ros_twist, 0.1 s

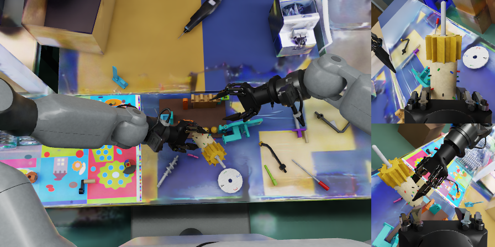R 420 -83 249, -3 74 -67, 71 49 50, 70. L 350 -36 158, 3 -72 -70, -73 46 -50, 50. Camera 136 23 1135, 26 -1 -96, -3 -100 0

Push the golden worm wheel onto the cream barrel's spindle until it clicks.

right_twist: {linear: {x: -0.123, y: 0.007, z: -0.034}, angular: {x: -0.02, y: -0.57, z: 0.42}}
right_gripper: {position: 0.070}
left_twist: {linear: {x: 0.000, y: 0.000, z: 0.000}, angular: {x: 0.00, y: 0.00, z: 0.00}}
left_gripper: {position: 0.009}
